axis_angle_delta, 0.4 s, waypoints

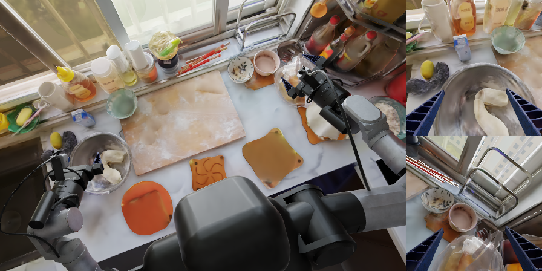R 438 -503 201, 91 12 -39, 32 -81 49, 103. L 435 323 164, 77 -22 -60, -25 -97 2, 103. Camera 132 -9 1065, 22 -10 -97, -39 -92 0

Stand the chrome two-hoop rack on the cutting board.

right position: 10.4 -3.0 0.5; rotation: -0.97 -0.23 0.08 28.2
